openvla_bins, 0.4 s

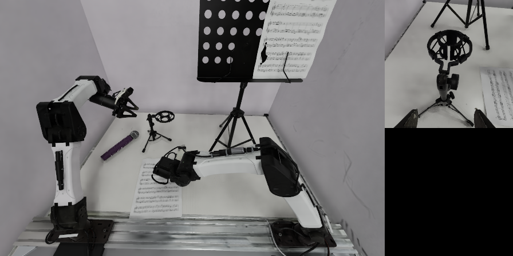R -42 191 691, -5 14 99, -100 5 -6, 33. L -288 -83 767, 84 33 42, 12 65 -75, 61. Camera 676, 2 -75 -66

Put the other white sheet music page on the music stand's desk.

124 135 132 124 131 130 92 128 128 128 128 128 128 168
